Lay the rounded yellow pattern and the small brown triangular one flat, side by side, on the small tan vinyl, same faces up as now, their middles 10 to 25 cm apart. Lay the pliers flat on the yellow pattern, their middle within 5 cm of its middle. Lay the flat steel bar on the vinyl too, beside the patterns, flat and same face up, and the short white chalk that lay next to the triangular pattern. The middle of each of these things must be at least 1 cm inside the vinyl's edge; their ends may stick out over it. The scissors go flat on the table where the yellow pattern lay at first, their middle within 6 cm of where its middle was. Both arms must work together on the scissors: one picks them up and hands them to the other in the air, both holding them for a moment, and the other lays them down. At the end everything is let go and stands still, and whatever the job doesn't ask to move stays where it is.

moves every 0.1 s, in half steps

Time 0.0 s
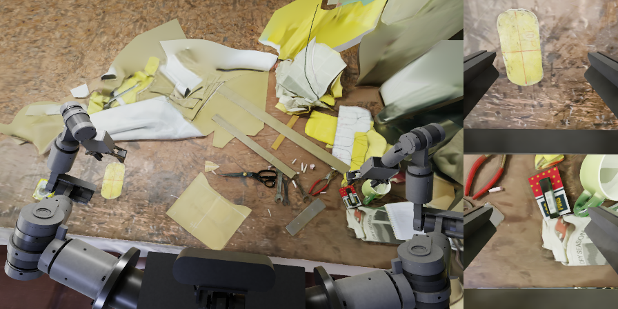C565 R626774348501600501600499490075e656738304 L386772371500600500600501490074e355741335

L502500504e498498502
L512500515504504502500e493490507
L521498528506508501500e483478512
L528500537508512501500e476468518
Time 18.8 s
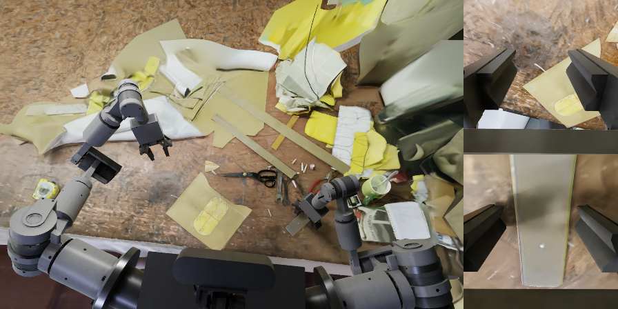C565 R578815324500600500565500424061e611768272 L433767373509598484595496530046e379728354

R500504500
R500504500e512498503
R500504500e512498503
R502504500
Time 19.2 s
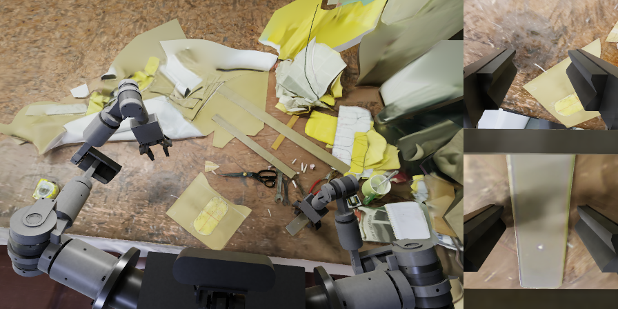C565 R578816324500600500565500424061e613768272 L433767373509598484595496530046e379728354

R500500500
R500500500
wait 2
R500498500500500500490
R500496500500500500490
R500496500500500500480
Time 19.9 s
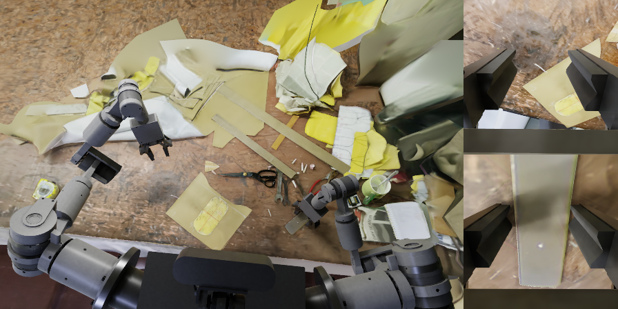C565 R578815325499600501565501424050e613768272 L433767373509598484595496530046e379728354

R500496500500500500480
R502496498498500500484
R502496498498500500490
R502486500500500500490
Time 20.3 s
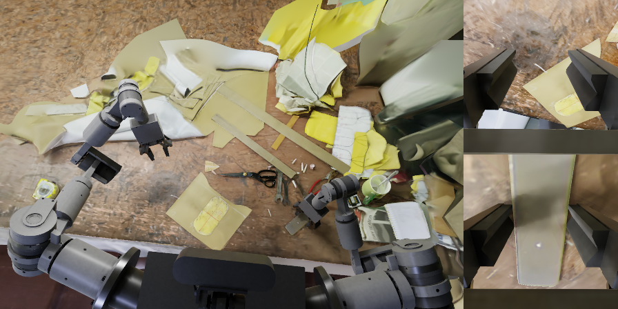C565 R578814324500600500565500424048e612768274 L433767373509598484595496530046e379728354

R500474500500500500490
R474446497500488500490
R447420495500476500490
R464450498500484500490e479488552
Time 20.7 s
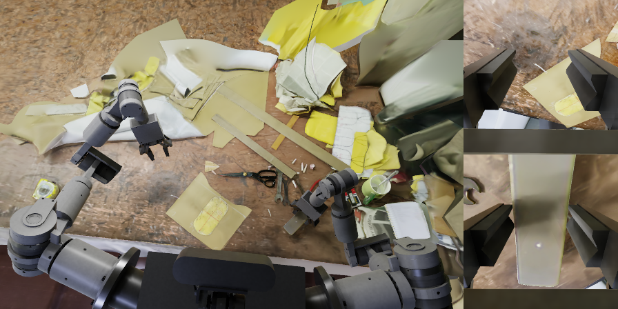C565 R573803323500600500571500430048e608766282 L433767373509598484595496530046e379728354

R492486501e502494518
hold
hold
hold
R484500502500498502490e494500505
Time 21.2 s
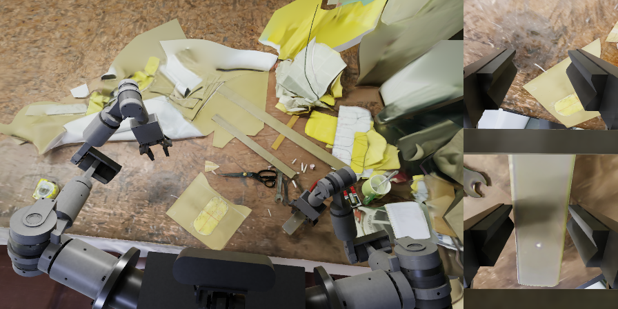C565 R572802323500600500572500431048e608765284 L433767373509598484595496530046e379728354

R444500505500494504490e477496516
R394500508499490508490e459490534
R352498504499486512490e442482548
R327496495499482510490e429474557
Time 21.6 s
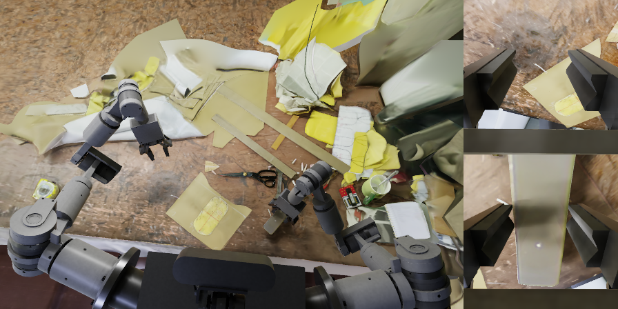C565 R547802324494600498577503436048e598762292 L433767373509598484595496530046e379728354

R317496480499482508490e418464564
R324500467498484504490e416456564
R349506460500488498490e417450560
R378514460501492492490e423448554
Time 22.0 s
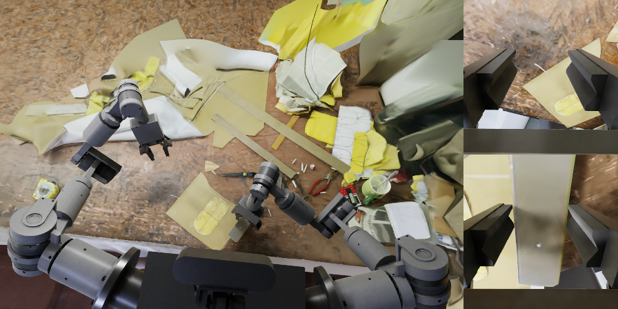C565 R513804316494600497582503443048e581754304 L433767373509598484595496530046e379728354

R406518465503496490490e430448545
R434516478505500491490e445454535
R457514488505500493490e458464526
R478508496504500496490e475478514
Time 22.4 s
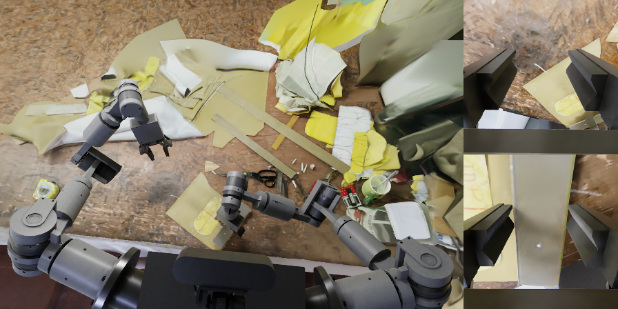C565 R500808312500600500582500443048e571745311 L433767373509598484595496530046e379728354

R494504501e490492505
hold
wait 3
R500506500
R500514500
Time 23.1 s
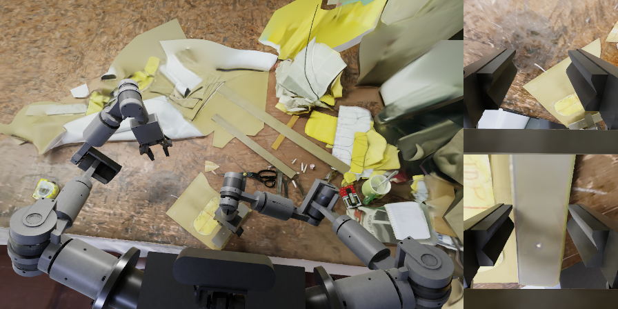C565 R500808312500600500582500443048e570744312 L433767373509598484595496530046e379728354

R500516500
R500516498
R500512500
R500508500
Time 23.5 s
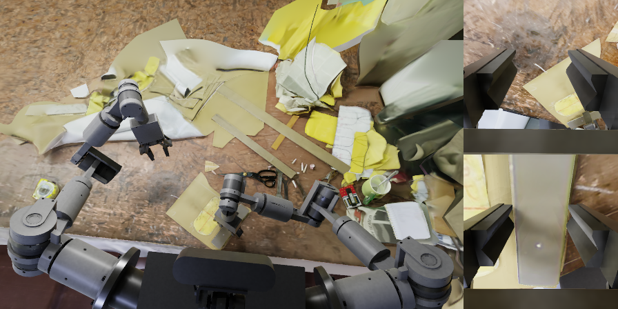C565 R499811312500600500582500443048e570745311 L433767373509598484595496530046e379728354

R500502500500500500514
R500500500500500500512
R500500500500500500510
hold
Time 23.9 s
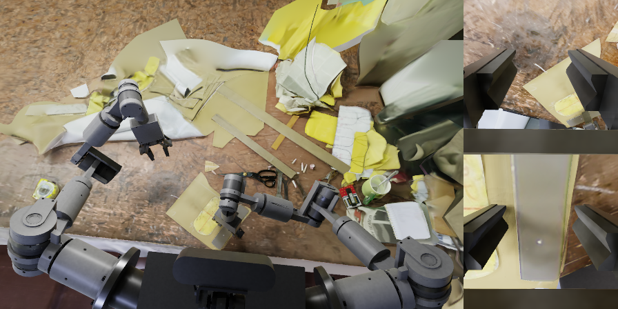C565 R499811312500600500582500443058e570745311 L433767373509598484595496530046e379728354

R500488500
R500476500
R523446514500504500500e503494510
R547420526500508500500e516490523
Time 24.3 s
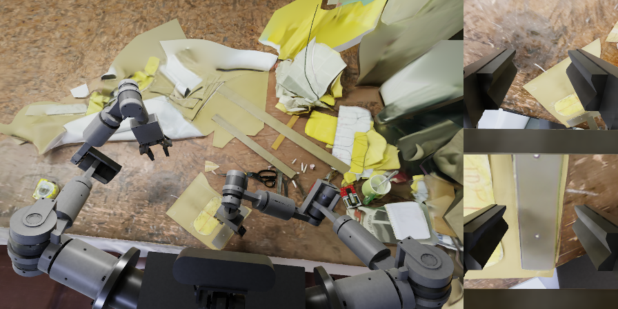C565 R501805313500600500582500442058e570744312 L433767373509598484595496530046e379728354

R557412531500510500490
R555410531500508500490
R555410531500508500490
R555412531500508500500
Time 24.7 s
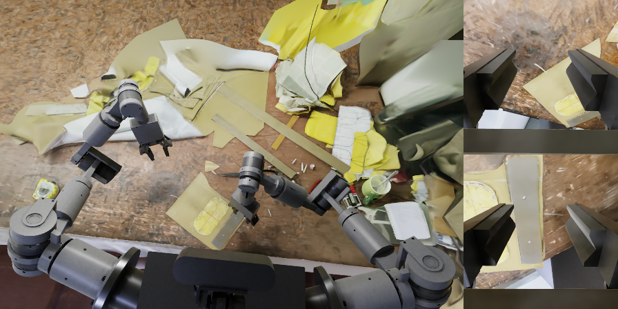C565 R515784320500600500577500436046e574739320 L433767373509598484595496530046e379728354

R532450519
R507488505
hold
hold
R507506507e508502501
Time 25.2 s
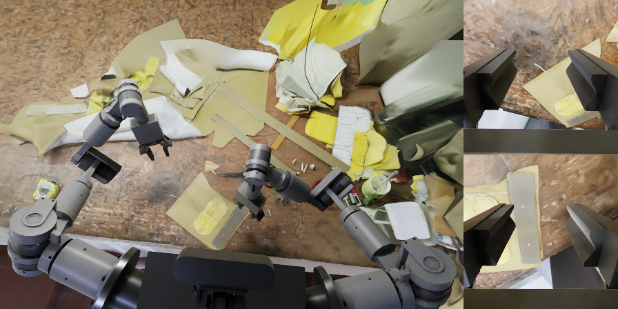C565 R518779322500600500576500435046e577737322 L433767373509598484595496530046e379728354

R525520532496504500500e537510506
R554538563492506503500e573518511
R589554590490508505500e607524510
R623566607492510505500e635524503
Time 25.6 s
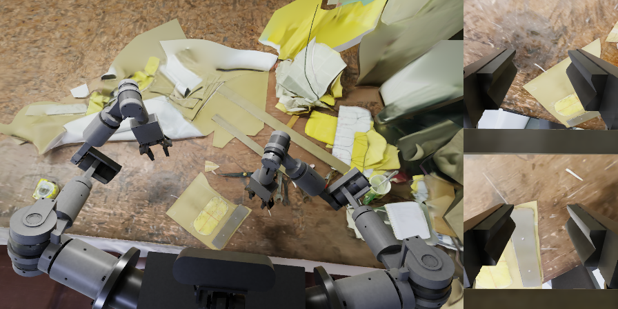C565 R532789337498600495574498433046e594741323 L433767373509598484595496530046e379728354

R660574617494514503500e654518495
R690574618498514502500e663510482
R716568610502512500500e666502470
R728554594504512498500e655490461
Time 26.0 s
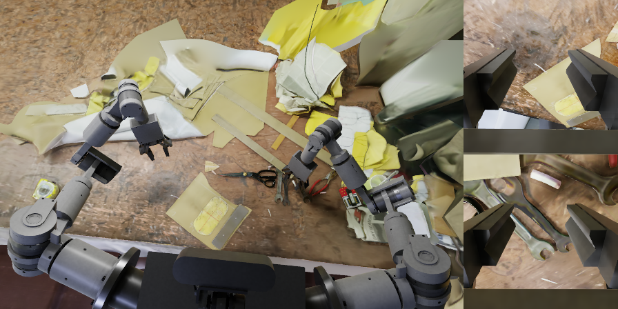C565 R573803361496600494569499428046e627742319 L433767373509598484595496530046e379728354

R728540576507510493500e642482456
R704524554507508493500e618476456
R660512535505506493500e587478465
R598504519504504496500e550486477
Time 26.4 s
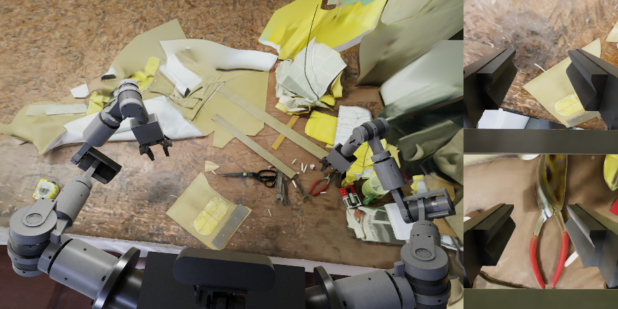C565 R609808371500600499566499425046e649738312 L433767373509598484595496530046e379728354

R539500506e521494490
R508500501
hold
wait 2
R498508500500498500500
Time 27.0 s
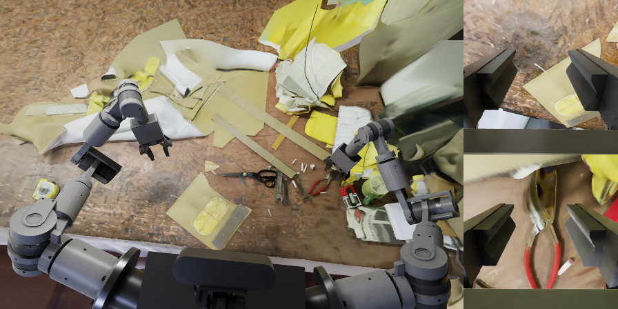C565 R613808372500600500565500424046e651738311 L433767373509598484595496530046e379728354

R496516500500496500500
R498520500500496498500
R498518500500496500500
R498518500
